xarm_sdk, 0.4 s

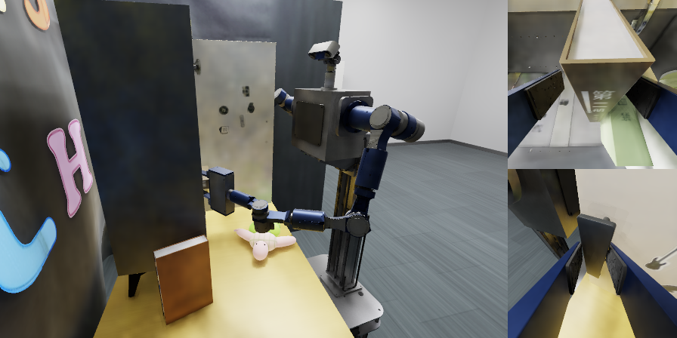R 206 -224 553, -29 78 -55, 94 35 0, 29. L 569 26 396, 49 -87 0, 1 0 -100, 73. Camera 673 926 768, -32 -88 -34, -94 34 0
right.set_servo_cartesian([206.5, -223.7, 553.4, 179.9, -56.6, 110.4])
right.set_gripper_position(289)
left.set_servo_cartesian([569.0, 26.0, 396.2, -89.9, 0.4, -150.9])
left.set_gripper_position(726)

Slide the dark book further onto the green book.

right.set_servo_cartesian([205.2, -225.0, 551.5, 179.4, -56.3, 111.5])
right.set_gripper_position(235)
left.set_servo_cartesian([545.5, 29.0, 396.0, -90.0, 0.3, -150.7])
left.set_gripper_position(727)
